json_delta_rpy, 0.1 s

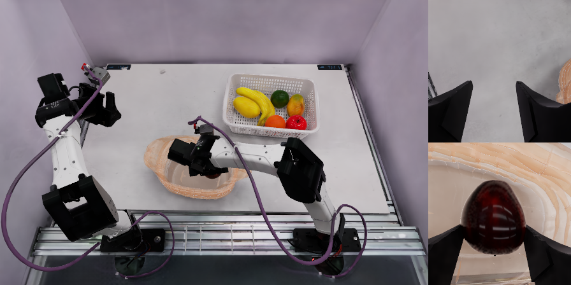R 228 59 71, 56 -9 -82, 5 -99 14, 73. L 340 369 240, 74 -34 -59, -41 -91 0, 58. Camera -204 30 933, 52 2 -85, 0 -100 -2

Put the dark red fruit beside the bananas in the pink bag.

{"right": {"position": {"x": 0.4, "y": -0.9, "z": -3.0}, "grip": 0.58}}
